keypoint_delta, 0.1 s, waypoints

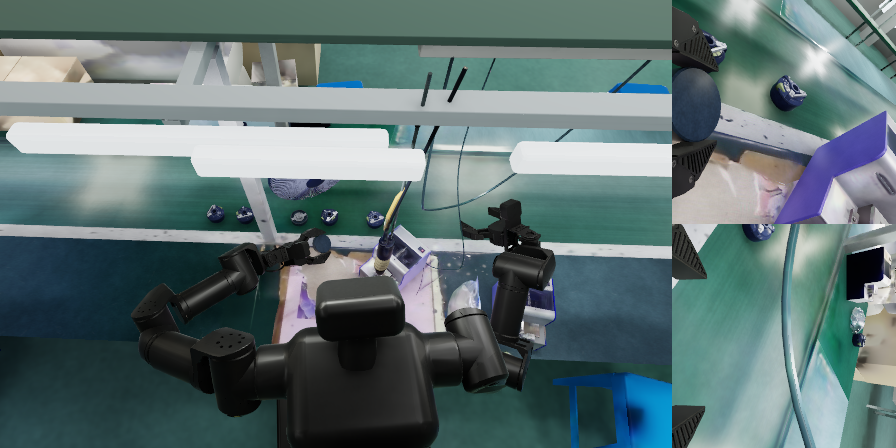R 440 1047 654, -35 57 74, 90 -2 44, 108. L -53 1138 603, 66 52 55, 25 54 -81, 65. Camera 1204, -1 86 51, 100 1 0

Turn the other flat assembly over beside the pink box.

L489496490484504512502515486
